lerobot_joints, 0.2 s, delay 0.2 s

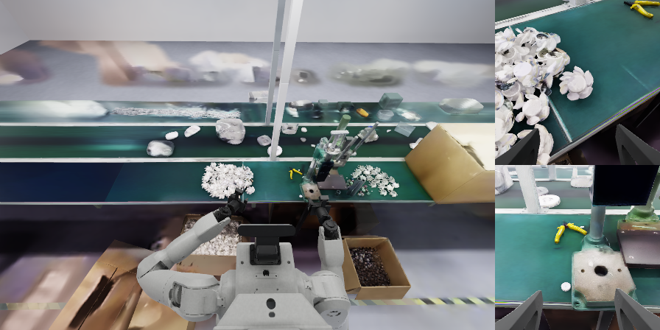R joints 15 -18 -19 140 -29 -54 -1, 476 -342 143, 96 3 -29, 3 -100 -1, 59. L joints 20 49 -39 -131 68 40 -34, 528 74 84, 77 -45 -46, -51 -86 -1, 62. Camera -87 66 1126, 64 -2 -77, -2 -100 1
{"right_j1.pos": 15.0, "right_j2.pos": -18.3, "right_j3.pos": -19.2, "right_j4.pos": 140.4, "right_j5.pos": -28.6, "right_j6.pos": -54.4, "right_j7.pos": -1.2, "right_grip.pos": 66, "left_j1.pos": 20.5, "left_j2.pos": 49.2, "left_j3.pos": -38.8, "left_j4.pos": -130.6, "left_j5.pos": 68.0, "left_j6.pos": 39.7, "left_j7.pos": -33.9, "left_grip.pos": 69}

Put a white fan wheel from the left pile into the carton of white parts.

{"right_j1.pos": 14.9, "right_j2.pos": -20.8, "right_j3.pos": -19.8, "right_j4.pos": 140.6, "right_j5.pos": -32.6, "right_j6.pos": -53.7, "right_j7.pos": -4.0, "right_grip.pos": 65, "left_j1.pos": 22.9, "left_j2.pos": 49.1, "left_j3.pos": -41.0, "left_j4.pos": -129.0, "left_j5.pos": 67.5, "left_j6.pos": 37.6, "left_j7.pos": -32.7, "left_grip.pos": 69}
